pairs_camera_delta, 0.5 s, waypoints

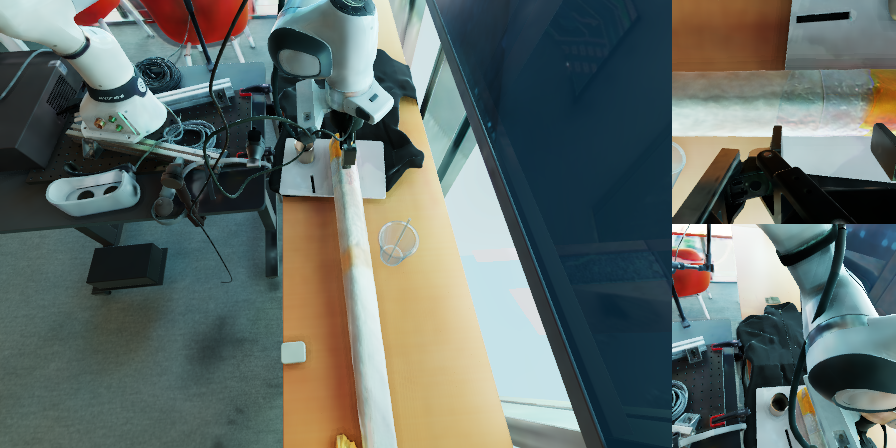R 22 -169 765, -1 46 89, -9 -88 46, 67. Camera 763, 0 -45 -89

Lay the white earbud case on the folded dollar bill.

position x=+16 y=+188 z=-90 rotation rx=+0.7 ry=+0.4 rz=-0.2 grip=-1
